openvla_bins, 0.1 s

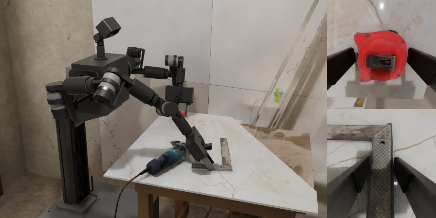R 199 236 1616, 56 79 25, -7 35 -94, 40. L 84 29 2169, -6 99 16, -96 -10 25, 86. Camera 806, 0 -94 -34

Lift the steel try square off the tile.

129 128 128 128 128 128 57 128 120 126 128 128 128 255
